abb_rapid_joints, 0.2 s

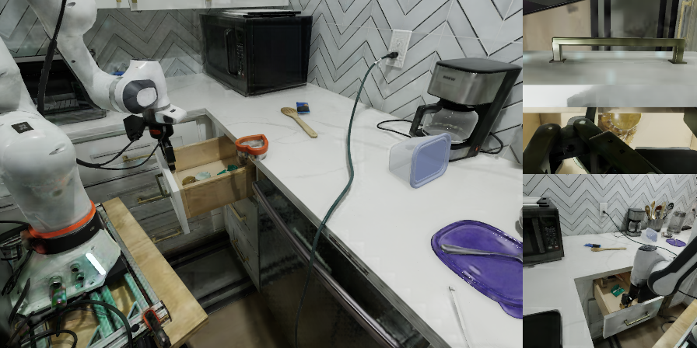R joints 10 -5 22 -161 7 158 39, 321 196 -81, 0 1 -100, 24 97 1, 80. Camera 37 -609 404, 55 62 -56, 74 -67 -1
MoveAbsJ [10.2,-4.6,22.2,-161.1,7.1,158.5,39.0], vmax, fine, tool0;
g_MoveTo 80.1;

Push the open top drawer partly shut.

MoveAbsJ [13.1,-8.6,24.0,-164.7,10.2,158.0,40.6], vmax, fine, tool0;
